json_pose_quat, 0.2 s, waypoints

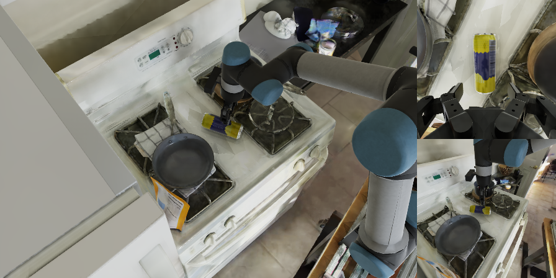R 606 139 127, 1 0 -100, 48 -88 0, 76. Camera 110 647 1140, 39 -33 -86, -64 -77 0
{"arm": {"position": [0.606, 0.139, 0.127], "rotation": [0.001, 0.968, 0.250, 0.003], "gripper": 0.076}}

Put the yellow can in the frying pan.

{"arm": {"position": [0.610, 0.143, 0.113], "rotation": [-0.001, 0.969, 0.248, -0.002]}}
